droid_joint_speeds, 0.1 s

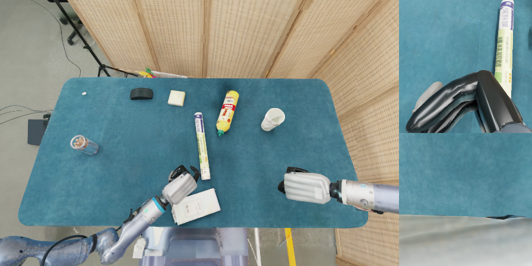R joints 57 -50 -28 -71 -136 75 -5, 338 -322 181, 13 -33 -94, -13 93 -34, 46, tips -23 95 113, -40 133 131, -35 80 77, -48 80 63, -63 76 56. L joints -37 -104 -6 -86 90 58 90, 368 49 105, 58 9 -81, 31 -94 11, 60, tips 16 90 118, 33 140 133, 34 76 83, 44 79 65, 61 78 58. Camera 265 -16 754, 37 1 -93, 4 -100 0

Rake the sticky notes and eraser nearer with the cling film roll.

[0.00, -0.05, 0.00, 0.05, -0.02, 0.06, 0.05, 0.50, 0.000, 0.000, 0.000, 0.000, 0.000, 0.000, 0.000, 0.000, 0.000, 0.000, 0.000, 0.000, 0.000, 0.000, 0.000, -0.29, -0.32, -0.14, 0.26, -0.32, -0.34, 0.48, 0.44, 0.000, 0.000, 0.000, 0.000, 0.000, 0.000, 0.000, 0.000, 0.000, 0.000, 0.000, 0.000, 0.000, 0.000, 0.000]
